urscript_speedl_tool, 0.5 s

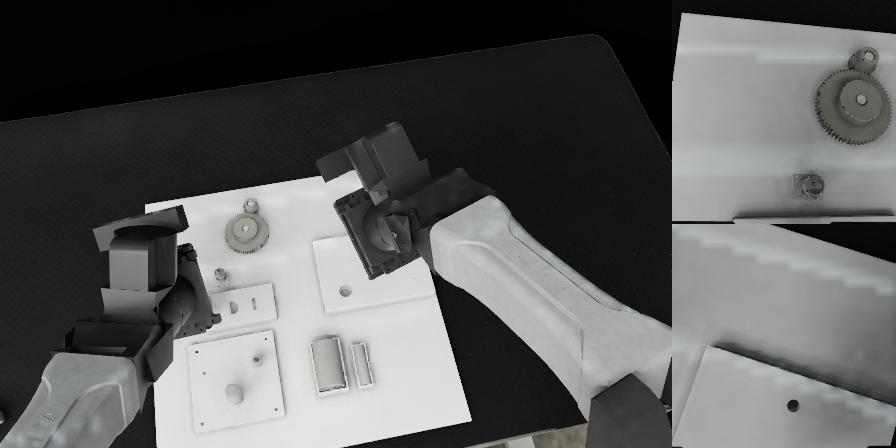R 56 692 300, -22 90 38, 87 0 49, 27. L -171 712 246, 2 78 62, 97 -17 17, 7. Camera 763, 0 89 46, 100 0 0

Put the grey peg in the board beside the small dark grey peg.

speedl(in_tool([0.000, -0.001, -0.001, 0.00, 0.00, 0.00]), a=5) # right
rq_move(162) # right
speedl(in_tool([-0.001, 0.000, 0.000, 0.00, 0.00, 0.00]), a=5) # left
rq_move(255) # left
